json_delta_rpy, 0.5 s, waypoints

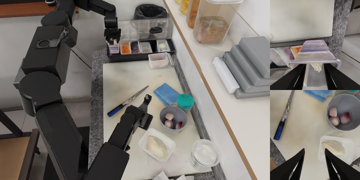R 352 -183 166, 24 35 -90, 82 -57 -1, 50. L 248 405 182, 1 8 -100, -99 12 -1, 42. Camera 266 -625 922, 7 64 -77, 99 -12 0

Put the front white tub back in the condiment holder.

{"left": {"position": {"x": 0.3, "y": 33.4, "z": -13.2}, "rotation": {"roll": 3.5, "pitch": -0.1, "yaw": 4.5}, "grip": 0.65}}
